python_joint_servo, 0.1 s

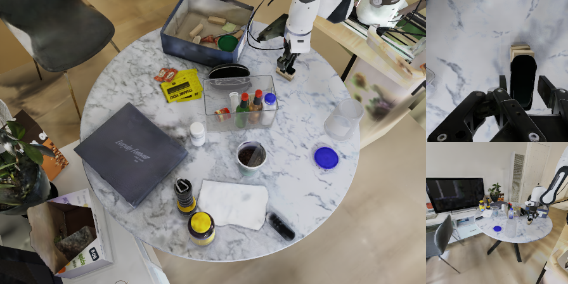R joints -36 23 19 -147 -35 169 -78, 413 -78 60, 0 0 -100, -100 -5 0, 44. Camera 1200 360 1094, -30 -33 -89, -74 67 0
arm.servo_j([-0.635, 0.408, 0.324, -2.562, -0.619, 2.958, -1.364])
arm.gripper.move(0.044)

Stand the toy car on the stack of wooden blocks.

arm.servo_j([-0.648, 0.394, 0.340, -2.570, -0.606, 2.951, -1.370])
arm.gripper.move(0.043)
